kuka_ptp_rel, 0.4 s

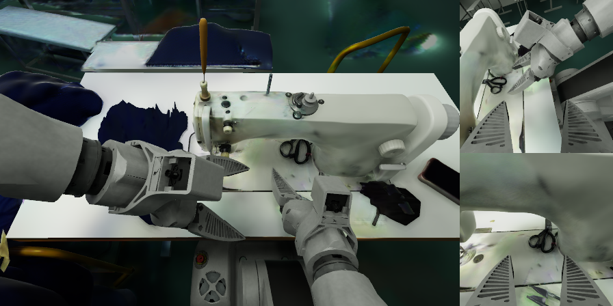R joints -94 -3 -37 -104 20 -29 -49, 529 -10 54, 84 -5 -55, -7 -100 0, 98. L joints 70 68 31 -113 -14 10 -58, 437 127 139, 13 -64 -76, -97 7 -23, 109. Camera 304 145 531, 51 0 -86, 1 -100 0

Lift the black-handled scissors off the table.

R: PTP_REL {A1 0.87, A2 0.71, A3 -0.16, A4 1.56, A5 0.02, A6 0.60, A7 -0.31}
R: GRIP(100.4)
L: GRIP(109.7)
